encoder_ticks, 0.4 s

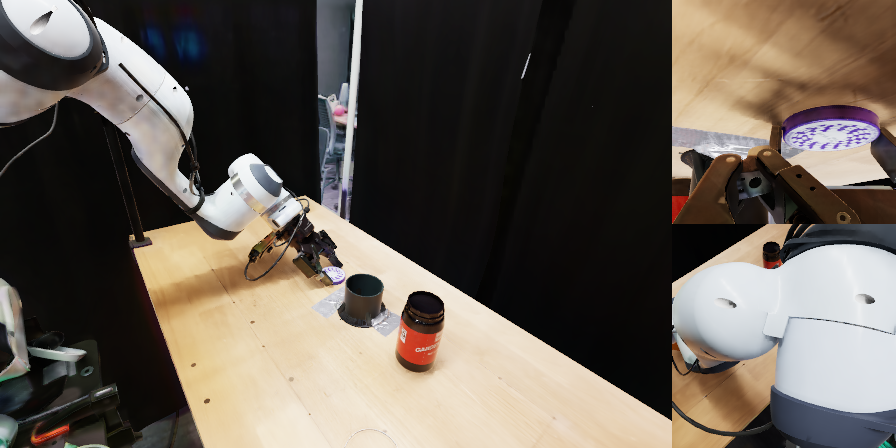R joints 52 58 -27 -88 -34 138 116, 676 235 10, 43 -56 -71, 80 60 0, 65. Camera 307 -316 487, 49 74 -46, 84 -54 4
2639,2707,1735,1048,1658,3623,3370,65

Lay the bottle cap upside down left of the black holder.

2630,2659,1750,1031,1637,3594,3231,25
